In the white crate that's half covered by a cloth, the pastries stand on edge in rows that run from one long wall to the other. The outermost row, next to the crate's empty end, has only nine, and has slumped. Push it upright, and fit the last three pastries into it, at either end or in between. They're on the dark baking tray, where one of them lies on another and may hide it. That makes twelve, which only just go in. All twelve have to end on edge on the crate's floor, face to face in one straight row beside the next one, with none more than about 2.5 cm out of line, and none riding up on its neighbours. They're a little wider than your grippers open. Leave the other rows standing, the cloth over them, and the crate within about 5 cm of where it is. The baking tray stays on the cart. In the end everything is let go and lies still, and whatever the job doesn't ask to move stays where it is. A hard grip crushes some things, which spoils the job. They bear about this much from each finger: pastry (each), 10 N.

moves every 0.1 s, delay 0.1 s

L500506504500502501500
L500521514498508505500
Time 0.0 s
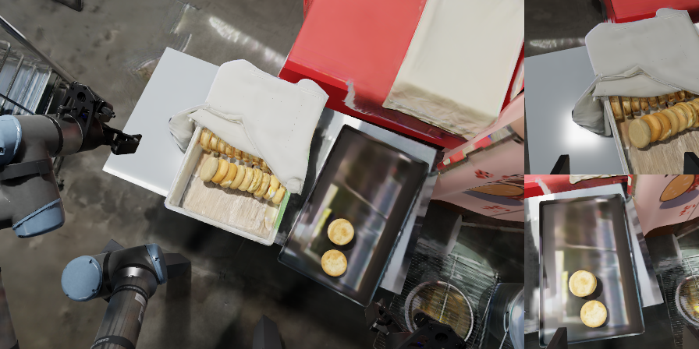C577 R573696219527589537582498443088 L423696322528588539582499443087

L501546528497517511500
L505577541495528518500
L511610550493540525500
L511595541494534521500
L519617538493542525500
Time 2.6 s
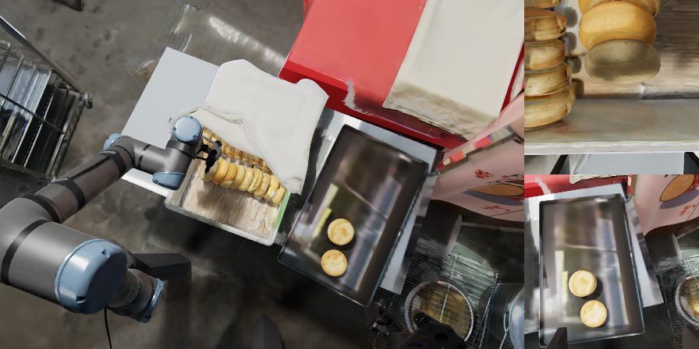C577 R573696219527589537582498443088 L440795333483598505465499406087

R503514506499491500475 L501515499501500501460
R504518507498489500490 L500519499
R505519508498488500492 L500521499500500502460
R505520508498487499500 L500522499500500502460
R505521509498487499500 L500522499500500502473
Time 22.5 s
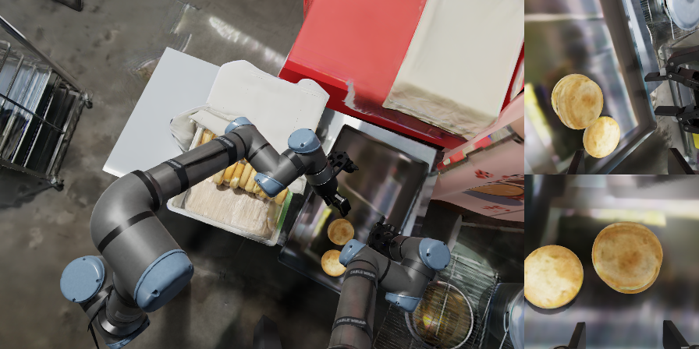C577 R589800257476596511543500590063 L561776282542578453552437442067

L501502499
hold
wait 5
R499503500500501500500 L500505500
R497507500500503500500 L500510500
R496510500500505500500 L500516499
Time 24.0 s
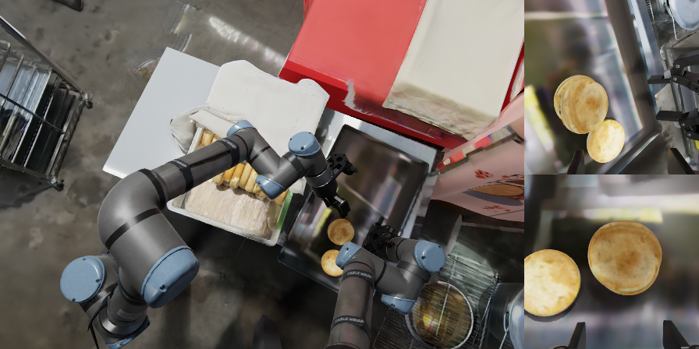C577 R588804257478597514550499587063 L561782282542578453552437442067

R494517500499509500500 L501524498
R494517499499508500500 L500524498
R494516499500508500500 L500524498
R494516499500508500500 L500524498
R494516499500508501500 L500524497
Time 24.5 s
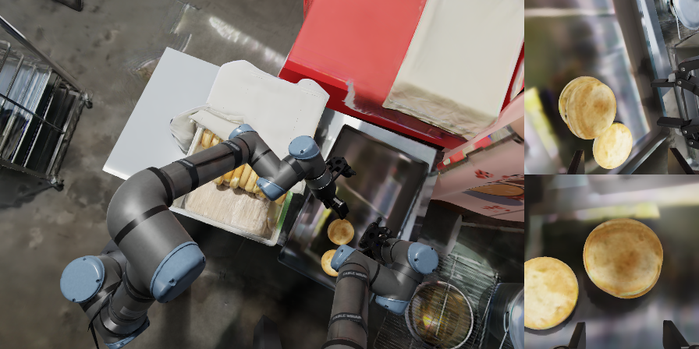C577 R587808257479597515557500582063 L562788281542578453552437442067

R494516499500509501500 L501524497
R494516499500509501500 L501525497
R494516499499509500500 L501525497
R494516499499509500500 L501525498
R494517499499508500500 L500524498
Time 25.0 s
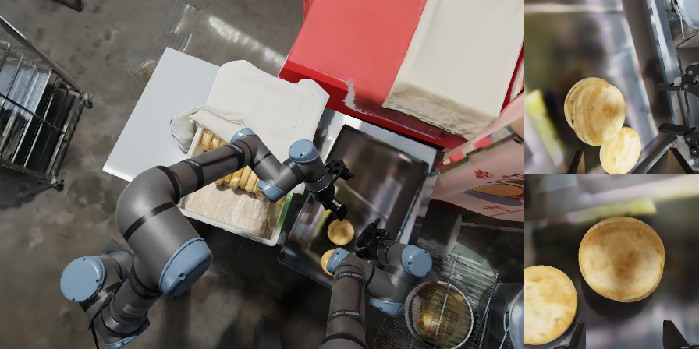C577 R586812257480597517565500576063 L563795281542578453552437442067

R494517499500508500500 L500524498
R494516499500508500500 L500523498
R495513499500506500500 L500519498
R496512499500506500500 L500518498
R496512499499506500500 L500517498
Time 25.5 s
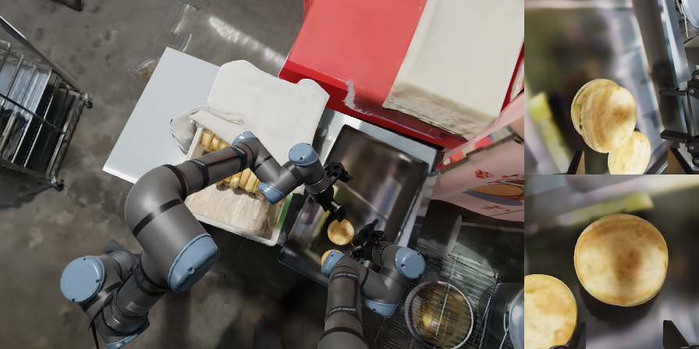C577 R584816257482597519571499571063 L563802281542578453552437442068

R496511499499505500500 L500516498
R497509500499504501500 L500515498
R497506500 L500514498
R498504500 L500514498
R498503500 L500512498
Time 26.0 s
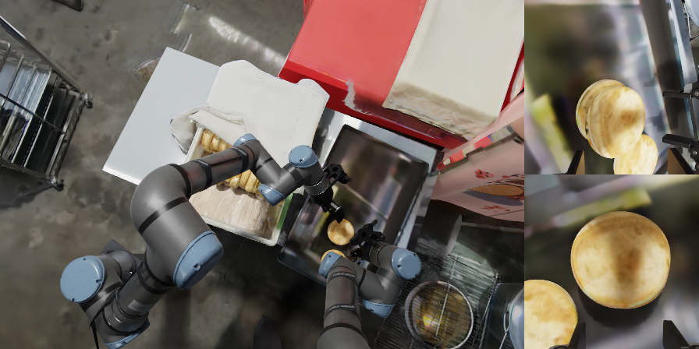C577 R584819257483597519574500567063 L563806280542578453552437442068

R499502500 L500512499
L500511499
L500510499
L500509499
L500508499
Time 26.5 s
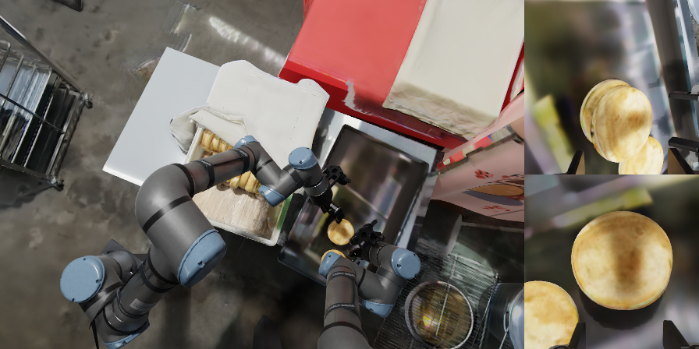C577 R583819257482597519574501567063 L563810280542578453552437442068

L500507499
L500506500
L500505500
L500505500
L500504500
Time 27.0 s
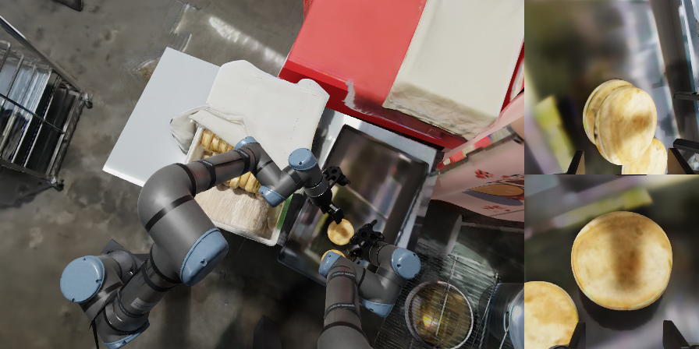C577 R583819257482597519574501567063 L564811280542578453552437442068

L500504500
L500504500
L500505499
L500505499
L500505499
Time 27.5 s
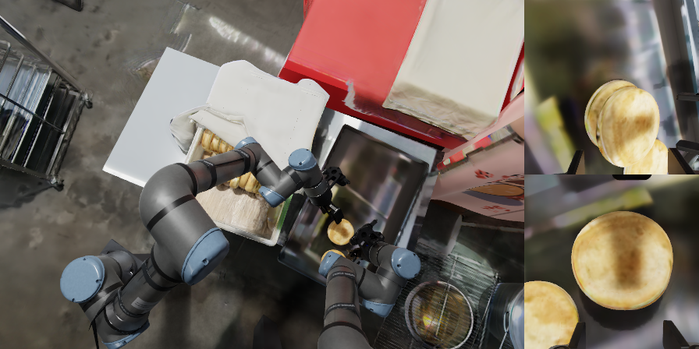C577 R583820257482597519574501567063 L564813280542578453552437442068

L500505500
L500505500
L500504500
L500503500
L500502500
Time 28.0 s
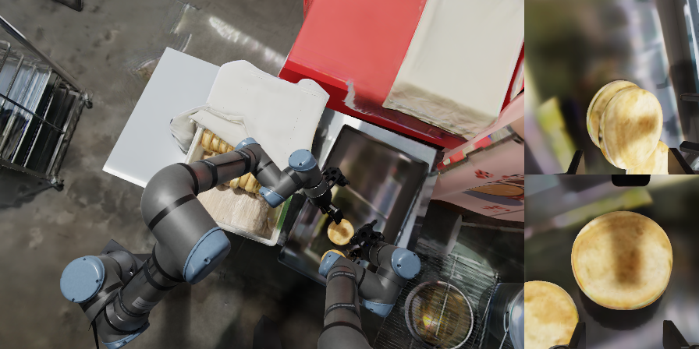C577 R583819257482597519574501567063 L564814280542578453552437442068

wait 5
R498505501 L502505497
R497510502 L504509495
R497515503 L506513493
R496519504 L507516492
R497516503 L506513494
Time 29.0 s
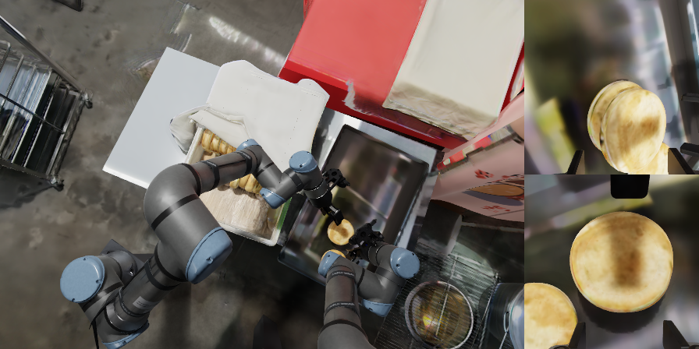C577 R583821258482597519574500567063 L564816279542578453552437442068

R497515504 L506513494
R497513504 L506512494
R497512504 L505511494
R497510504 L505511494
R497509504 L505511494
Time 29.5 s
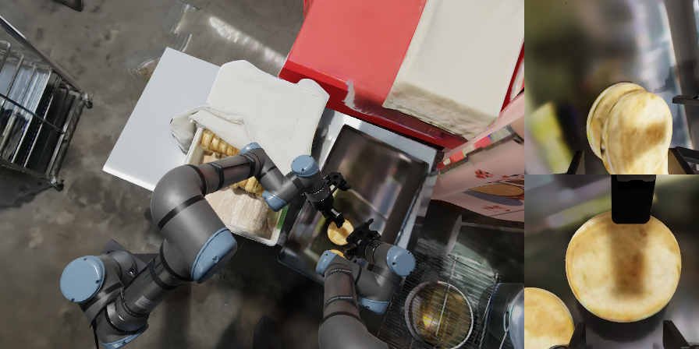C577 R582825259482597519574501567063 L566820277542578453552437442068

R497508503 L505511494
R497506503 L505509495
R497505503 L505508496
R497503503 L504507496
R497502503 L504507496
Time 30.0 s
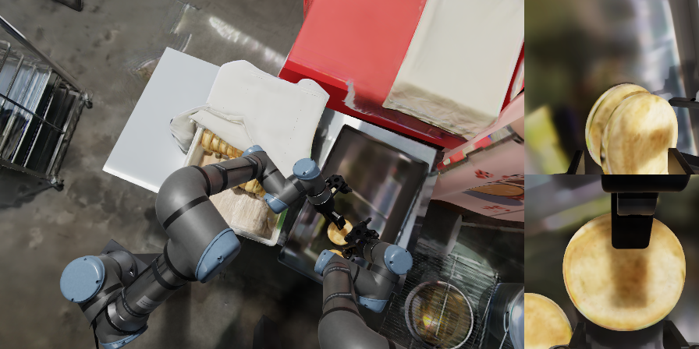C577 R581827259482597519574501567063 L568823275542578453552437442068

R497502503 L504506496
R498501503 L503506496
R498501502 L503504497
R499501502 L502504497
R499501502 L502504498
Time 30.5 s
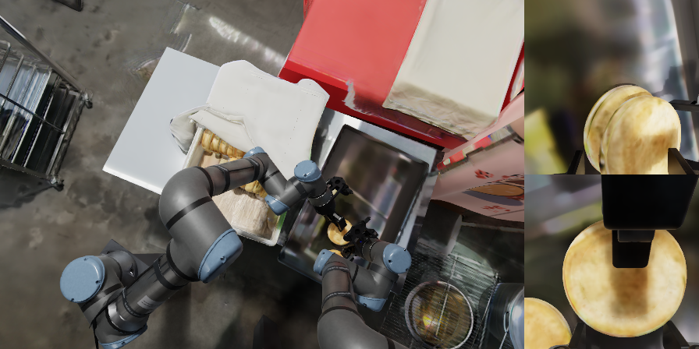C577 R580827260482597519574501567063 L569825274542578453552437442068

R498501502 L502504498
R498501502 L502503498
R498501502 L502503498
R499501502 L502503497
R499501502 L502503497
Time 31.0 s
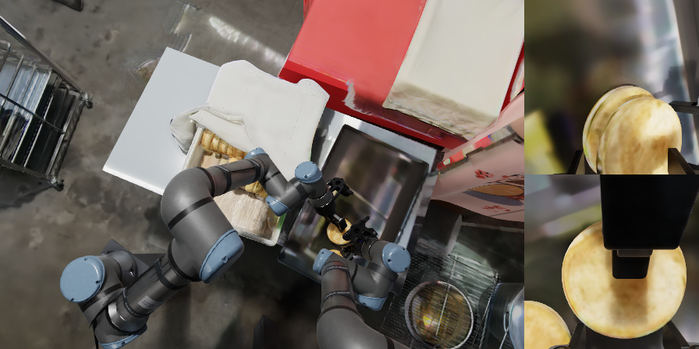C577 R580827261482597519574501567063 L569826273542578453552437442068

L502503498
L502502498
R499500501 L502502498
R499500501 L502502498
R498500501 L502502498
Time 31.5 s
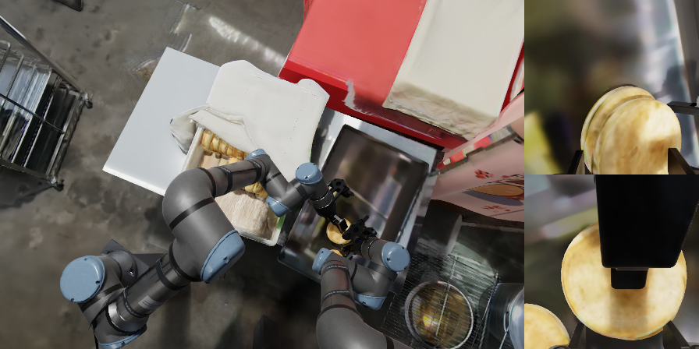C577 R580827261482597519574501567063 L570827272542578453552437442068

R498500502 L502502498
R498500502 L503502498
R498500501 L502502498
L502501499
hold
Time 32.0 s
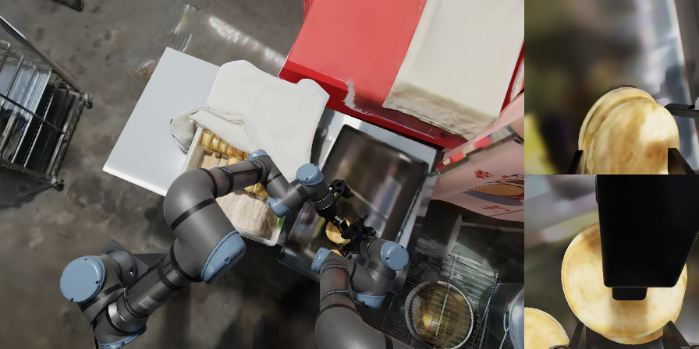C577 R579827262482597519574501567063 L571827272542578453552437442068

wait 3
R501499499506500505500 L500494500
R501499499512500510500 L500488499
R501499499512500510500 L500488499
R501498499515500514500 L500483499
R501498499518500516500 L499481499
R501498499515500513500 L498479500500500500494
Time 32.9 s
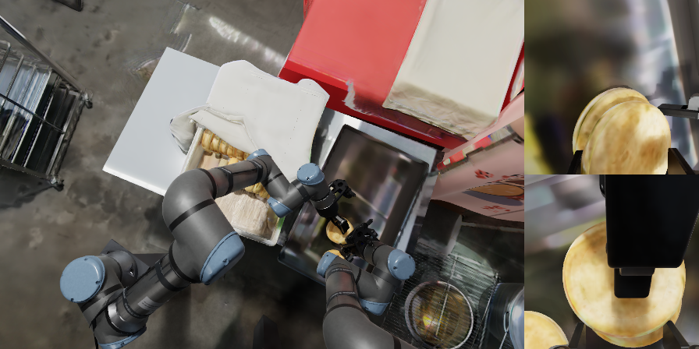C577 R579827262474592528574500567063 L571825272542578453552437442068

R501498500511500509500 L498478501500500500494
R501498500507500505500 L499479499500500500485
R501499500503500503500 L501479498500500500485
L504481495500500500479
L507481492500500500483
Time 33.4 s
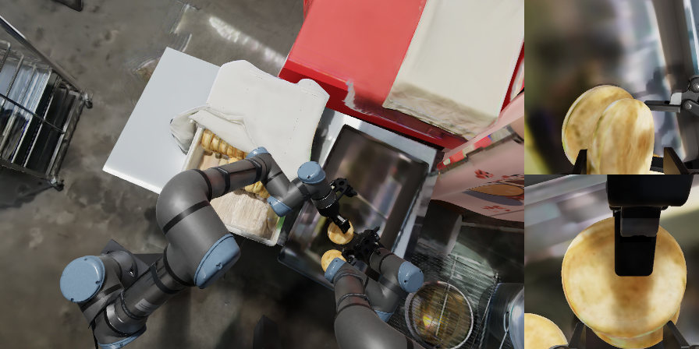C577 R579827262466586538574500567063 L571819272542578453552437442060

L506485492500500500478
L505488495500500500483
L503492497500500500487
L502494499500500500491
L501496500500500500485
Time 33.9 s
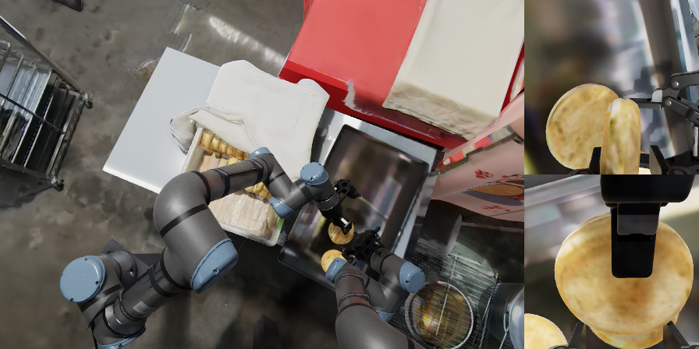C577 R579827262465586538574500567063 L572816270542578453552437442038

L501496500500500500490
R504499496501500500500 L500497500500500500490
R507498493 L500497500500500500490
R510498489502500501500 L500493500500500500495
R512497487503500502500 L499489500
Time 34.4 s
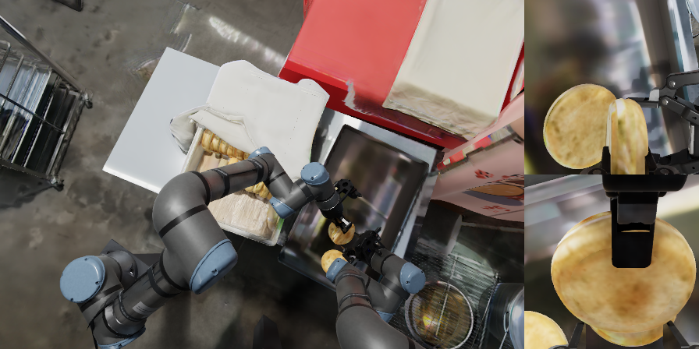C577 R580827261465586538574500567063 L573815270542578453552437442026

R509497489 L499491500
R509497489502500502500 L498491501506500505500
R509497489502500502500 L497493502510500510500
R508497491 L497495502511500511500
R509497491 L498494503513500512500
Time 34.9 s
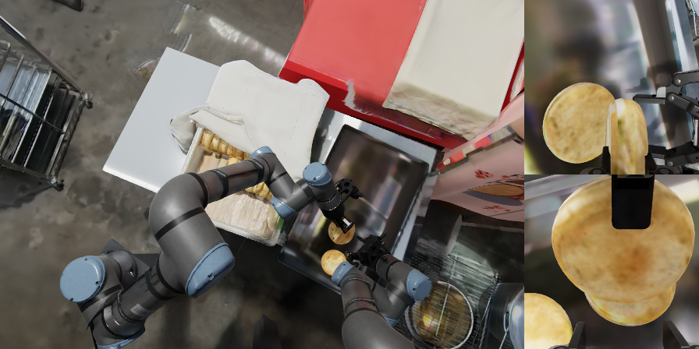C577 R583826258464584540574500567063 L572812270539581456554441440026

R509497491502500502500 L498494503514500513500
R509497492 L498495503514500513500
R507497493 L498496502512500510500
R507497494 L498496502511500510500
R506497494502500501500 L498496502510500509500
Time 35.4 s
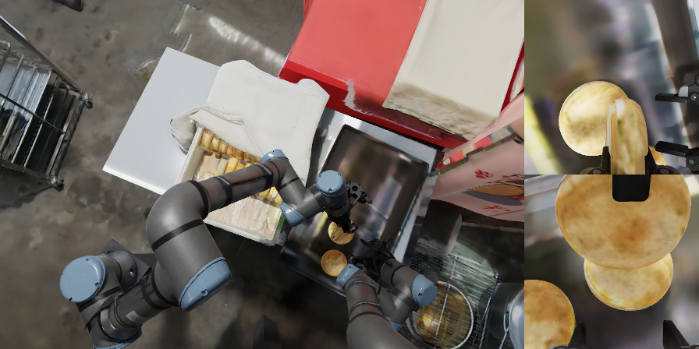C577 R585826255462583541574501567063 L572810271528590468560457433026

R506497494 L498496502510500509500
R506497494 L498496502510500508500
R506497495 L498497502509500508500
R504497496 L499498502507500506500
R506495495502500501500 L498497503510500509500
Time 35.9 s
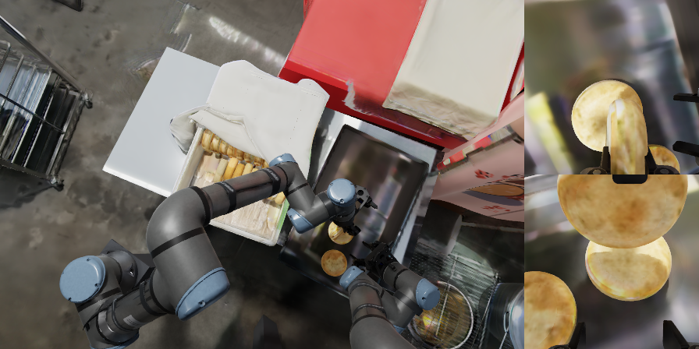C577 R587826253461582542574501567063 L571809271520595477564470429026

R507493494 L497495504514500513500
R506493495 L497495503514500513500
R505494496 L497496503513500512500
R503496498 L497498502511500511500
R502497499 L497498502510500509500
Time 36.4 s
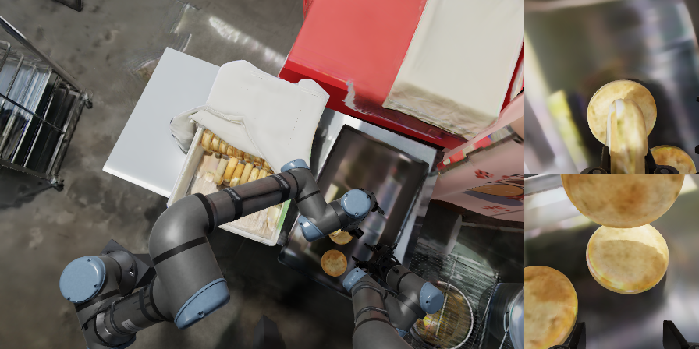C577 R588824251461581543574500567063 L570806272509599489566486426026

R501497500 L498499502509500508500
R501498501 L498499502508500508500
R500498501 L498501501506500506500
L499502501504500504500
L499503500502500502500
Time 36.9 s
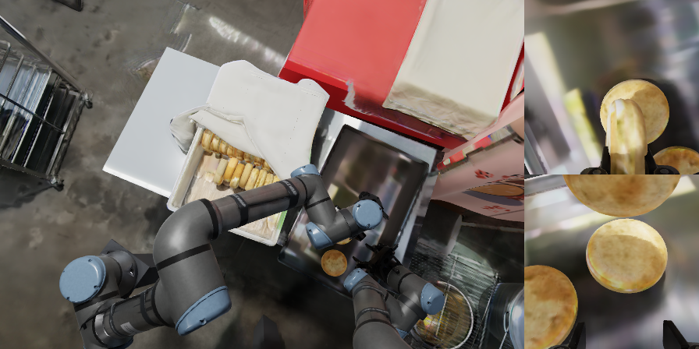C577 R589824251461581543574500567063 L570805273501600499567498426026

L499503500
L499503500
L499503500
L500503500
L500502500
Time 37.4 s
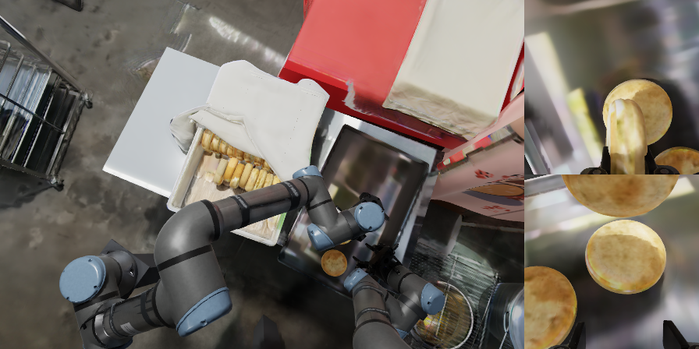C577 R589824251461581544574500567063 L570805273500600500567500426026

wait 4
L499499501
L497497502500503500500
L493493504500507500500
L488489506500512500500
L483484508500517500500
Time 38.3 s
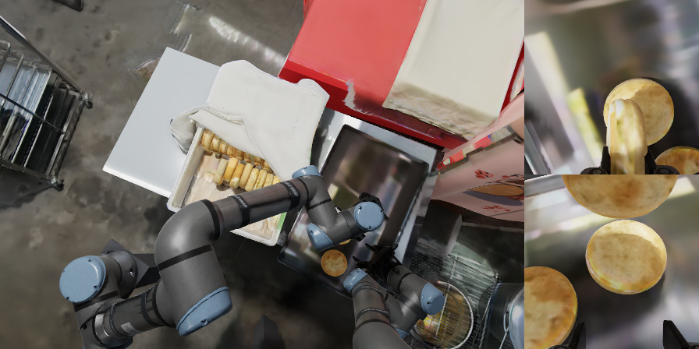C577 R589824251461581543574500567063 L569806273500600500565500424026

L478480510500521500500
L474477512500525500500
L469475513500529500500
L465473514500533500500
L461471514500536500500
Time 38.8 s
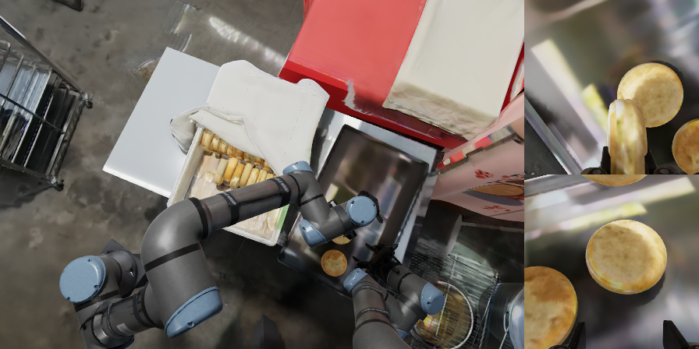C577 R589824251461581543574500567063 L563800276500600500546500411026

L458471514500538500500
L456470514500540500500
L454471513500541500500
L452472511500541500500
L452473510501541500500
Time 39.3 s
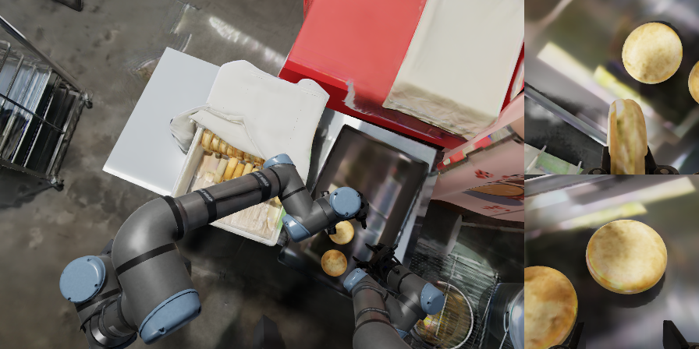C577 R589824251461581543574500567063 L550792280500600499508499400026

L452474508501540500500
L453476507501539500500
L455478506500537500500
L457481505500535500500
L460483504500532500500
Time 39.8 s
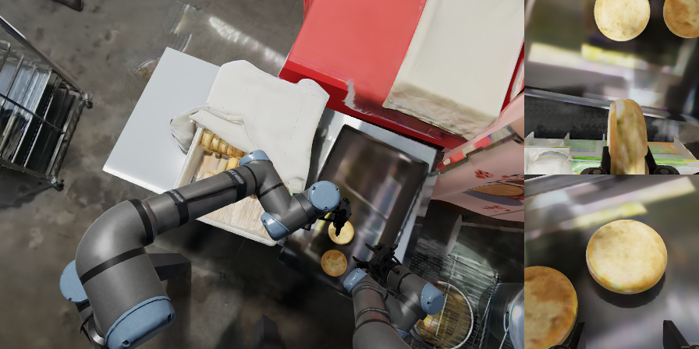C577 R589824251461581543574500567063 L536784283500600500468500405026

L465486502500528500500
L470488501500524500500
L476491501500519500500
L482493500500514500500
L488495500500509500500
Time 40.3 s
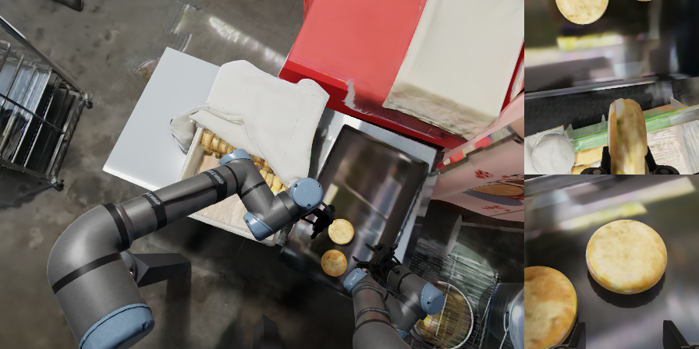C577 R589824251461581543574500567063 L526781283500600500443499418026

L493497500500505500500
L496498500
L498499500
hold
hold
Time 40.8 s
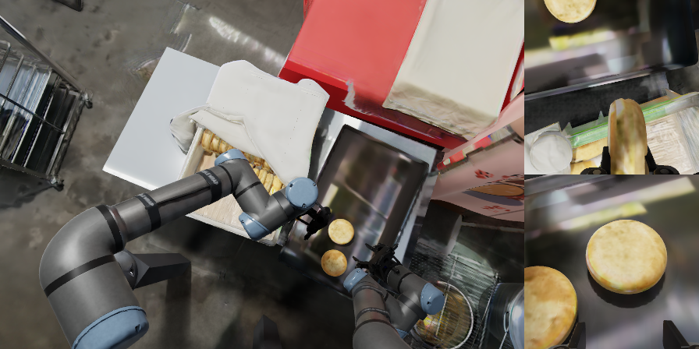C577 R589824251461581543574500567063 L524780283500600500438499422026

hold
L500500501
L497500505500502500500
L493500510500504500500
L487501516500508500500
L481501523500511500500
L475501529500514500500
